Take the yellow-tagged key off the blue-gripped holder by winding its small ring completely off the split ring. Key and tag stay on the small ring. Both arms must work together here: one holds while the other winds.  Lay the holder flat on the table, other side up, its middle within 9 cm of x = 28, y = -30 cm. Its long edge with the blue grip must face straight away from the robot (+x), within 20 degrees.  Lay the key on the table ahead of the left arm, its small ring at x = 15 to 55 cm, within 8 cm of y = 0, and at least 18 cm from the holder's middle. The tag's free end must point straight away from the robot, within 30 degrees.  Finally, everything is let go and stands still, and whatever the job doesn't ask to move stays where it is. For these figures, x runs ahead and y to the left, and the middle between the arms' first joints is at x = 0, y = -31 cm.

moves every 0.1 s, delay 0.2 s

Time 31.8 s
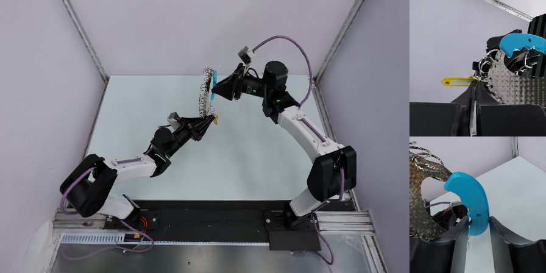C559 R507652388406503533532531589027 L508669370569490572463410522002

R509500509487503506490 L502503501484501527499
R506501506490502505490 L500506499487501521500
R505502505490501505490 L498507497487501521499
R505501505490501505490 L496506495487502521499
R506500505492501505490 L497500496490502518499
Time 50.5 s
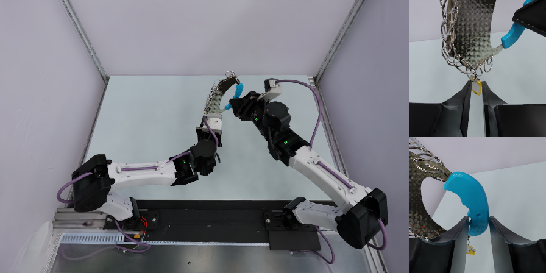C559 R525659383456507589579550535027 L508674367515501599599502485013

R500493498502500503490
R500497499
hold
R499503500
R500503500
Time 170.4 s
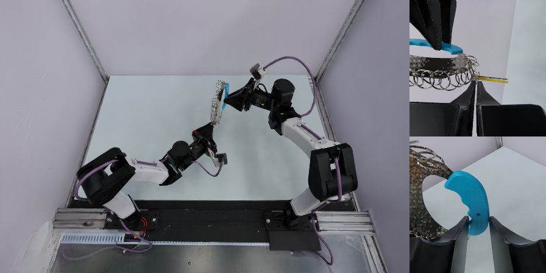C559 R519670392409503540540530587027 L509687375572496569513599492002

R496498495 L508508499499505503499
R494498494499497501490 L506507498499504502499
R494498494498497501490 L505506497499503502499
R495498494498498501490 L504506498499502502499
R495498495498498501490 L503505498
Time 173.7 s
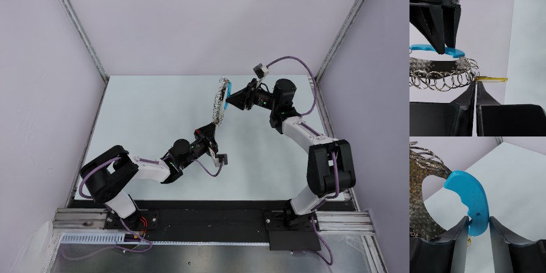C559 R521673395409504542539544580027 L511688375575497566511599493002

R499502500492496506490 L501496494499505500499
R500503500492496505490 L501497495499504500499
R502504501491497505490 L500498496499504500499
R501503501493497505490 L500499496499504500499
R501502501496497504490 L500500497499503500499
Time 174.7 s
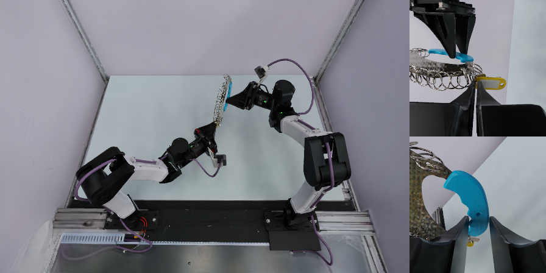C559 R521675396408503540532563570027 L512686374578496562511599493002

L500502498
L499503499
L499503499
R501502502 L499503499
R501501502 L499503500
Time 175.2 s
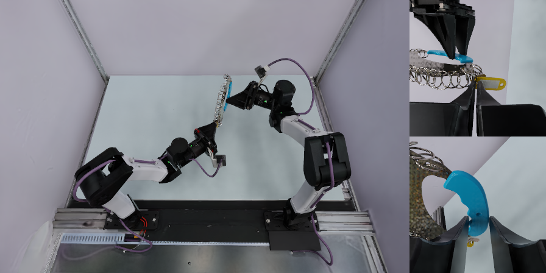C559 R521675395408501538531562572027 L512685374579496561511599492002

R500501501 L499503500
R501500502 L499502500
L499502500
R501498500 L499502500500499501499
R502496499 L499501500500498500499
R503493498500502500490 L499501500500497500499
R503491497 L499501500500496500499
R503491497 L498501502500495501499
R502491497 L499501501500496500499
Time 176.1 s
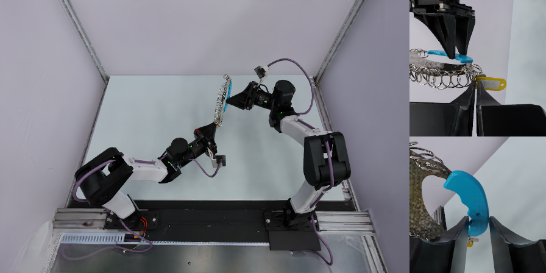C559 R521675395407502538530563571027 L512686374579497561511599492002

R502491497 L499501502500497500499
R502490497 L499500502
R502490497
R502490497
R501490496
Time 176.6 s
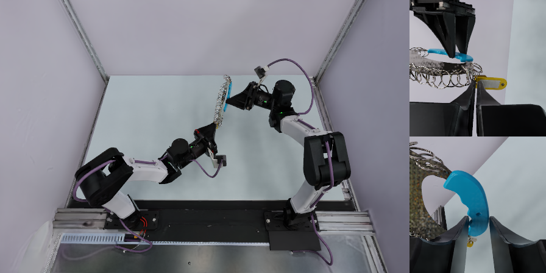C559 R521676395408502538531564571027 L511686373578497562511599492002

R501490497
R501491497
R500494497 L500503501
R499497497 L501505500
R499498498 L501506500498500503499
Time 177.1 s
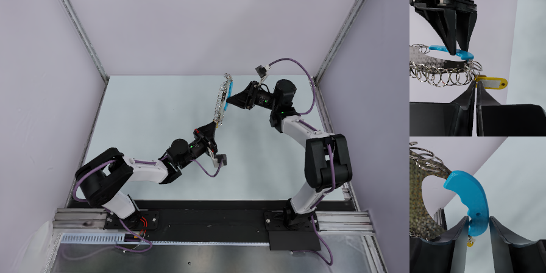C559 R522674395409502540532564570027 L511684374577494563513599493002

L501507500498500503499
L501507500498500503499
L501507500498500503499
R499499498 L501507500498501503499
L501507500498501503499
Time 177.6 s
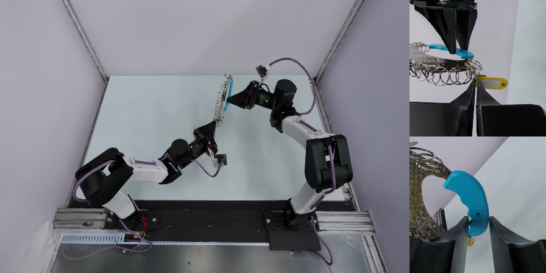C559 R522673395409502540532564570027 L511684374577494564513599493002

L502506500498501503499
L502506500498501503499
L502506500498501503499
L502506500498501503499
L502506500
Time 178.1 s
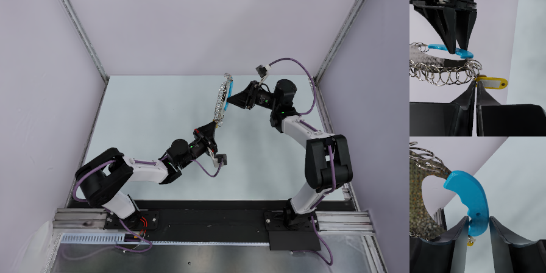C559 R522673395408502540532563570027 L511684374577494564513599493002

L502506500
L501506500
L502506500
L502506500
L502506500
L502506500
L502506500
L502506500498501502499
L502506500
L501506500498501502499
R500501499 L502506500498501503499
R499501497 L502506500498501503499
R498501495 L502506500498501503499
R497501494 L502506500
R498501494 L502507500498501503499
R498503495 L501508501498501503499
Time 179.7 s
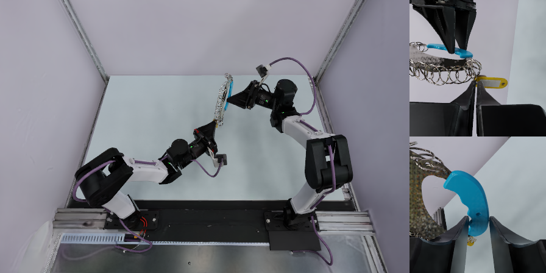C559 R522673395408501540532562571027 L511684374577494564513599493002

R497505496 L501509501498501503499
R497507496 L501509501498501503499
R497507497 L502509501498501503499
R497507497 L501509501498501503499
R497507497497500500490 L501509501498500503499
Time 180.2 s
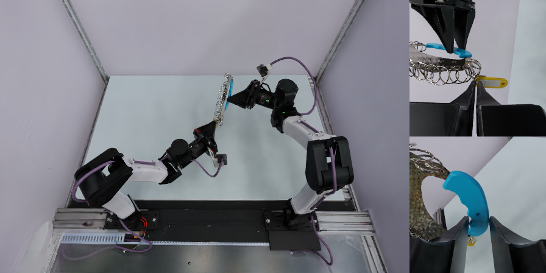C559 R522671394408501540532561572027 L511684373577493564514599494002

R497507498497500500490 L501509501498500503499
R497506498 L501508501498500503499
R496504498 L501507501
R496503498 L501505501
R497502498 L501505501
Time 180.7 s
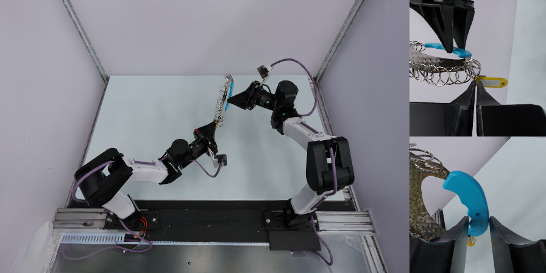C559 R522672394409501541533562571027 L511684373577495564512599493002

R497502498 L501505501
R498502498 L501505501
R498502498 L501505501
R498502498 L501505501
R498502498 L501505501
R499502498 L501505501
R499502498 L501505502
R499502498 L500505502
R499502499 L500505502
R499502499 L500505502
R499502499 L500505502
R499502499 L500505502
R499502499 L500505502
L500505502
L500505502
L500505502
L500505502
L500505502
L500505502
L500505502
L500505502
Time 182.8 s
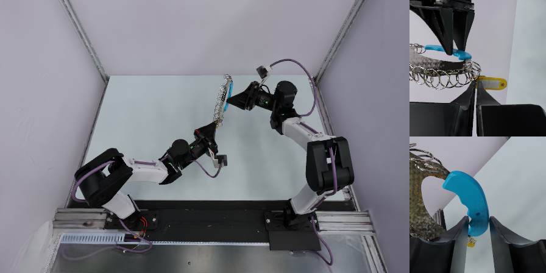C559 R522673394409501541533562571027 L511685373577495564512599493002

R501502498500503499490 L500505502499498502499
R503503496501507499490 L500505502499496502499
R505502494503511498490 L500505503499494502499
R507496493505514498490 L499502504500493501499
R506488492509515497490 L498496504501492499499
R506484491510514496490 L498494505502492498499
R504485493510510496490 L499494505502494498499
R504486494510509496490 L500494506502494498499
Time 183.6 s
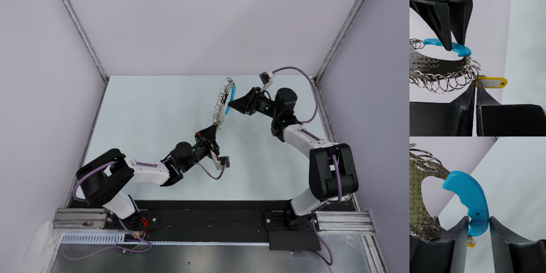C559 R524676392415504553543564563027 L511688372573499568510599491002

R504486494510509496490 L502492504502495498499
R512487503511513496490 L501488505502495497499
R513483504512513495490 L500487506503495497499
R512480505513513495490 L499486508503494497499
R511481506513510495490 L499487508503495497499
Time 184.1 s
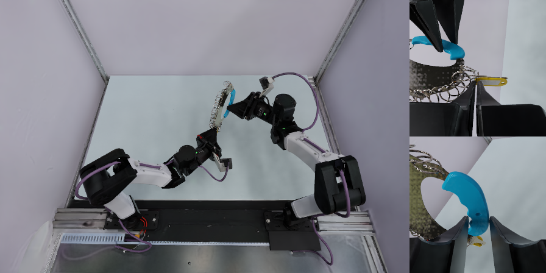C559 R523675388419506559549563560027 L512689371570501571509599491002

R511483507513508496490 L500487507503496497499
R510483508513506496490 L500488506503498497499
R509483508513506497490 L500488506503498497499
R509482508514505497490 L500487506503498497499
R509481508514505497490 L500487506503498497499
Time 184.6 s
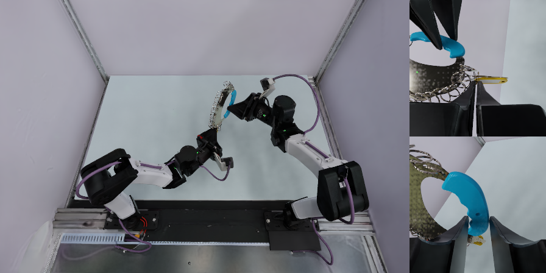C559 R523675387423508563553563557027 L512689371568501573509599491002

R509482508513505497490 L500487506503498497499
R509483508512505498490 L500487506503498497499
R508486508510504498490 L500488506503498497499
R506490508507504499490 L499489505502498497499
R506493508505503500490 L499490505502498497499
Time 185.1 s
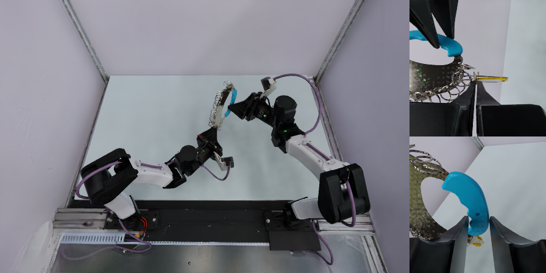C559 R524673387423506564555558560027 L512689372568500574509599491002

R505494507503503500490 L499490505502499498499
R505496507502503500490 L499491504502499498499
R504499506 L500493503
R504500505 L500494502
R502501503 L500495501
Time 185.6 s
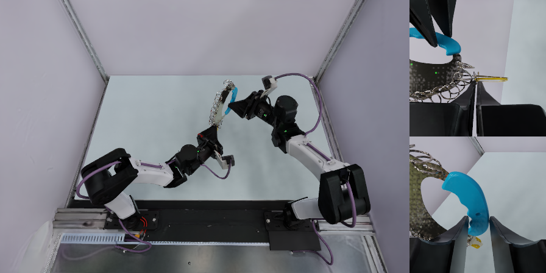C559 R524671388424503565555554563027 L512687373567499575510599492002

R502501503 L500495500
R502501503 L500496500
R501501502 L500496500
R501501502 L500497500
R501501502 L500497499
L500497499
L500497499
L500497499
L500498499
L500498500
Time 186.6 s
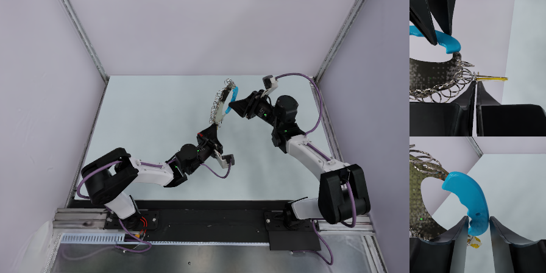C559 R524671388424502566556554563027 L512687373566499575510599493002

hold
R500502500
R500502500
R500502500
R500502500
R502502501
R504502502499499501490
R506502503
R506502503498498501490
R503503504498496502490 L500499499500501500499
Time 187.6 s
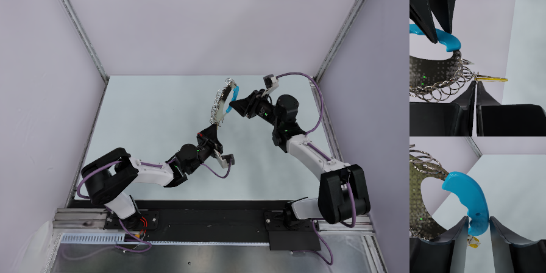C559 R525670389425502566557554562027 L511687373566498575511599493002

R501503506497495502490 L500499500500502500499
R500504508497494502490 L499500500500503500499
R499504508497494502490 L498500500500503500499
R498504507498494502490 L499500499500503500499
R497504507498494502490 L499501498500504500499
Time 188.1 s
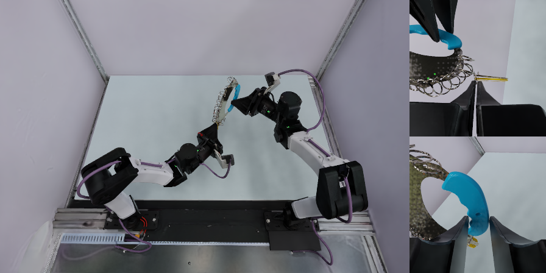C559 R526670390422503562553555564027 L512687373568498573511599493002

R497504507498494502490 L499501498500504500499
R497505508498493501490 L498502498499504500499
R499505506498495501490 L498502497499503500499
R500506504498497501490 L499503496
R501508502497499501490 L499504496
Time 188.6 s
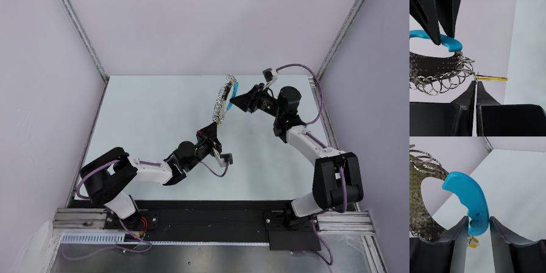C559 R525669392417501555547555569027 L512686374570497571511599493002

R501509502497500501490 L499505496
R502510503496501501490 L498505496
R502510503496501501490 L499506497
R502510503496502500490 L500505498
R503508502497502500490 L500504499
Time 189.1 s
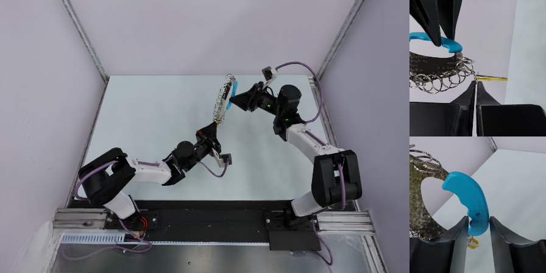C559 R524669392415500553544555571027 L512685374571497570511599493002

R503506502 L501503499
R503506501 L501503500
R502505501 L501503500
R502505501 L501503500
R502505501 L500503500
R501505501 L500503500
R501504501 L500502500
R501502501
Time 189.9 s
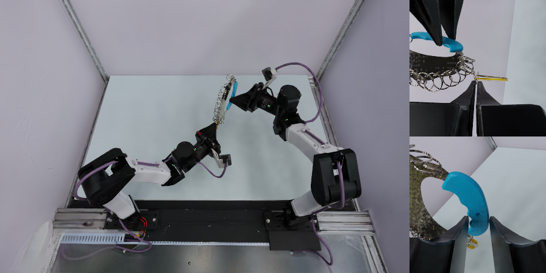C559 R525670393415501553544557569027 L511686373571498570511599492002

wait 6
R496500503500496500490 L501499500501503500499
R493500506500492500490 L501500500501506499499
R490500508500488500490 L500499500502509499499
R487496509501485500490 L500496501502511498499
R487488506503483500490 L503490498504513496499
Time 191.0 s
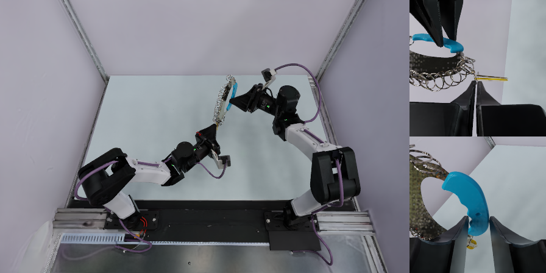C559 R524673394415503553544559568027 L511688373573500569509599491002

R488483503505483501490 L506486495504515496499
R492484499505486501490 L507486493504512496499
R492487498504487500490 L507488492504513497499
R491487498503486500490 L507488492504514497499
R491487499503488500490 L506488493504512497499
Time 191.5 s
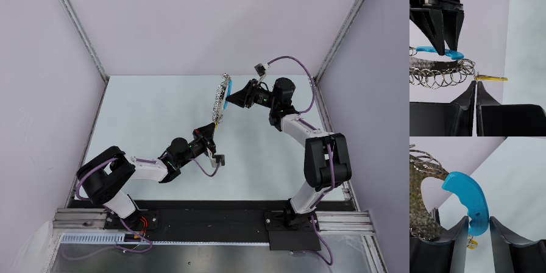C559 R521674397409503540534559573027 L511689375579499561509599490002

R491489499502487500490 L506489492503513497499
R491491497501486500490 L508490490503515498499
R492492497501488500490 L507491491503513498499
R494493497500491500490 L507492492502511498499
R496494495500493500490 L508492490502509498499
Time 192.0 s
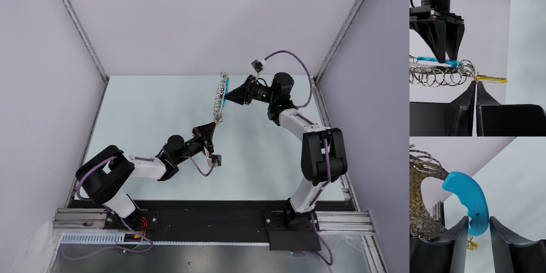C559 R519672398405501530525558578027 L511687375584497554510599491002

R497494496500494500490 L507492492502507498499
R497494497500495500490 L506492493502506498499
R497494498500496500490 L506492493502505498499
R497495498499497500490 L505493494502505498499
R498497498 L504495495501504499499
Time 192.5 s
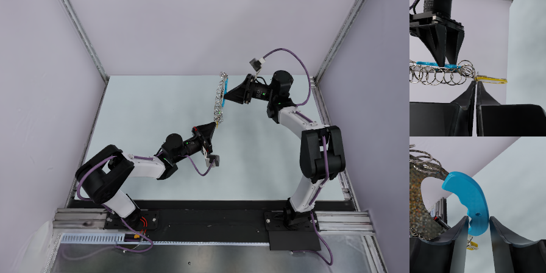C559 R518671397403501526521557579027 L511687374587496550510599491002

L503497497
R499502500 L502499498
R499502501 L502500499
hold
hold
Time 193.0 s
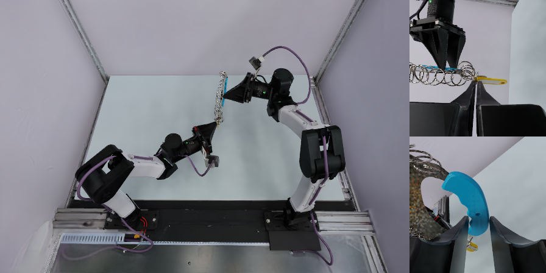C559 R518670396403501523519557580027 L512685373588494547511599492002

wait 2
R497500500501499500490 L501498499501502500499
R496499500501497500490 L501497499501505500499
R494499500501495500490 L501496498502508499499
R493498498501493500490 L502496496502509499499
R492498496501492500490 L504497494502511499499
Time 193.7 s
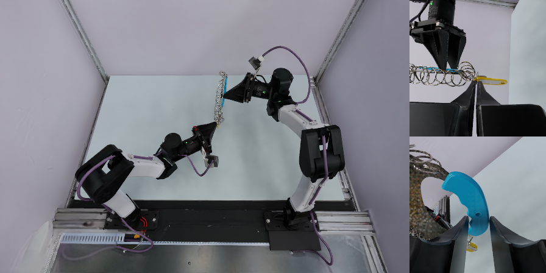C559 R518670397403501523519558579027 L512685374589494545511599492002

R492499495500491500490 L505498493502511499499
R492498494500492500490 L506497493502512499499
R492499494500492500490 L506498492503512499499
R492500494500493499490 L507498492502513499499
R492500494500493499490 L506498491503513498499
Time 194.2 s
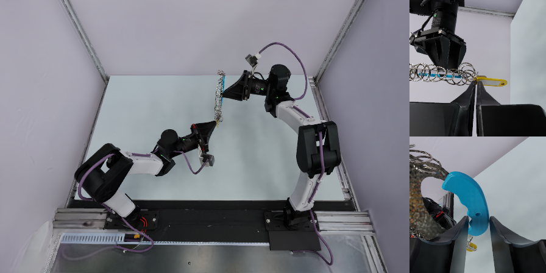C559 R516669397401501515513558581027 L511684374593493537510599492002

R493500494500493499490 L506499491502513498499
R492501494500492500490 L506499491502513499499
R493502494500494500490 L506500492502511499499
R494502495500496500490 L506501492501508500499
R495502495 L506501492501506499499
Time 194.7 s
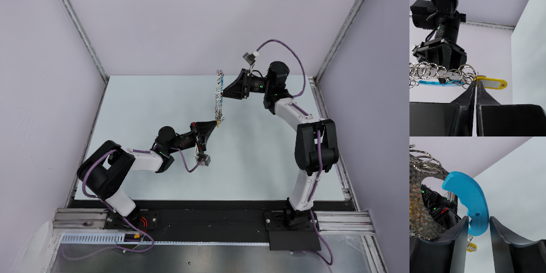C559 R515668397400501508507558581027 L512683373596491527511599493002

R496501495 L504500495501503499499
R497507493500497499490 L499487501506499496499
R497511491499496498490 L497480504509496494499
R497511491499496498490 L497479505509496494499
R498511491499496498490 L497480505509496494499
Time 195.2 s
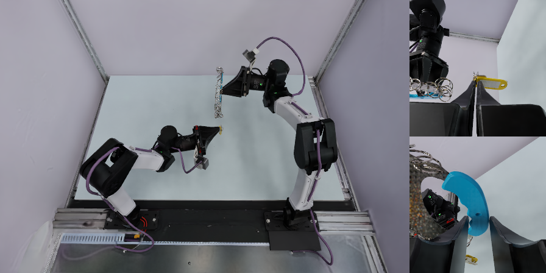C559 R514666398400499509507557582027 L514689370598497517506599485002

R499510493499497499490 L497482504508496495499
R500509494 L497486503506497496499
R501506496 L498491502504498498499
R501502497 L499495501
R500498499 L499498501
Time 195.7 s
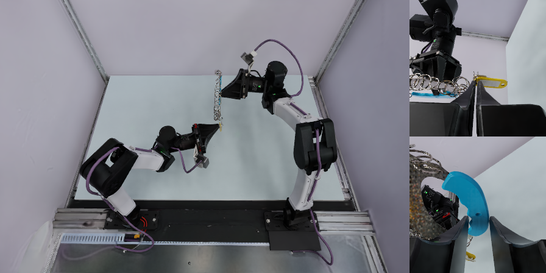C559 R514669396400500507506558581027 L514685371598492519510599491002

hold
hold
hold
hold
hold
